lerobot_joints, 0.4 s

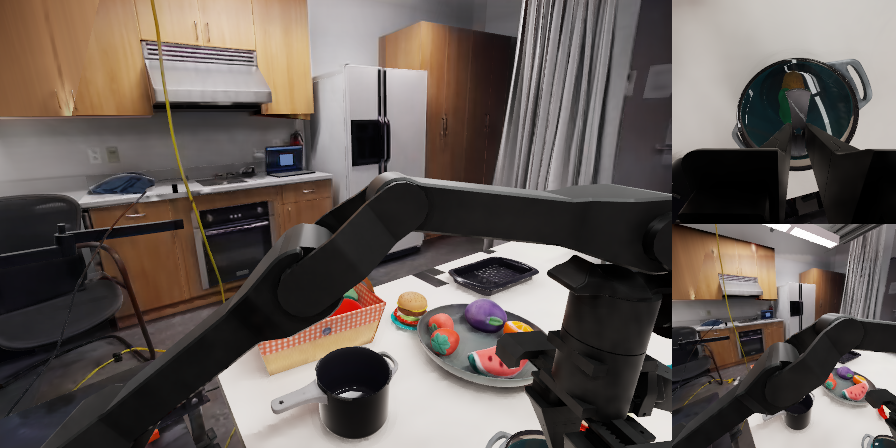R joints -23 142 134 -84 0 -5, 433 -180 112, -4 2 -100, -30 -95 -1, 9. Camera 136 -315 429, 39 88 -26, 91 -42 -4
{"j1.pos": -22.7, "j2.pos": 142.2, "j3.pos": 133.7, "j4.pos": -84.1, "j5.pos": -0.4, "j6.pos": -5.2, "grip.pos": 11}

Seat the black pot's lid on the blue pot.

{"j1.pos": -22.6, "j2.pos": 143.5, "j3.pos": 134.1, "j4.pos": -83.6, "j5.pos": -0.2, "j6.pos": -5.1, "grip.pos": 0}
